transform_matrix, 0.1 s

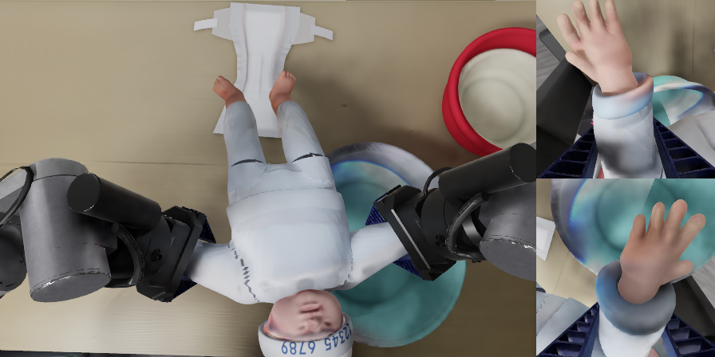R 325 -162 297, -6 22 -97, -84 -54 -7, 62. L 292 112 304, -13 -28 -95, 93 -36 -2, 60. Camera 321 9 970, 14 1 -99, 1 -100 -1
right matrix: 0.543 -0.837 -0.060 0.325 -0.810 -0.542 0.224 -0.162 -0.220 -0.073 -0.973 0.297; gripper: 0.062
left matrix: 0.334 0.934 -0.129 0.292 0.890 -0.357 -0.284 0.112 -0.311 -0.020 -0.950 0.304; gripper: 0.060

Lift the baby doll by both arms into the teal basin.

right matrix: 0.557 -0.828 -0.073 0.322 -0.798 -0.557 0.229 -0.191 -0.230 -0.070 -0.971 0.299; gripper: 0.022
left matrix: 0.331 0.937 -0.112 0.283 0.887 -0.350 -0.302 0.076 -0.322 0.001 -0.947 0.308; gripper: 0.019
